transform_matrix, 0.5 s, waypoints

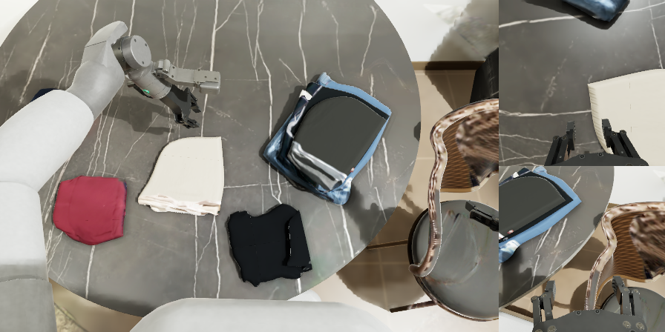R 356 -446 187, 75 29 -60, 35 -94 -1, 72. L 568 176 99, 3 -40 -92, -100 -1 -3, 36. Camera 124 21 880, 38 2 -93, 5 -100 0
right matrix: 0.568 0.349 0.745 0.356 0.200 -0.937 0.286 -0.446 0.798 -0.013 -0.602 0.187; gripper: 0.072
left matrix: -0.003 -1.000 0.030 0.568 -0.917 -0.009 -0.399 0.176 0.400 -0.029 -0.916 0.099; gripper: 0.036

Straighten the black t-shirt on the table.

left matrix: -0.064 -0.988 0.140 0.562 -0.913 0.001 -0.409 0.175 0.404 -0.154 -0.902 0.155; gripper: 0.040
